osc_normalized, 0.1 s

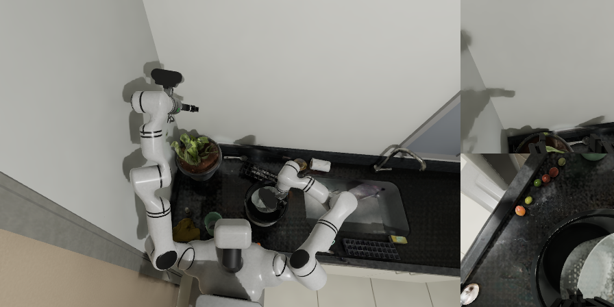R 296 -182 200, -7 -2 -100, 81 58 -6, 4. L 522 228 599, 62 -10 -78, -14 -99 1, 62. Camera -110 14 1358, 50 3 -86, 9 -100 2

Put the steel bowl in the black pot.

[-0.004, -0.002, -0.101, 0.000, 0.000, 0.000, 1.00, 0.000, 0.000, 0.000, 0.000, 0.000, 0.000, -1.00]
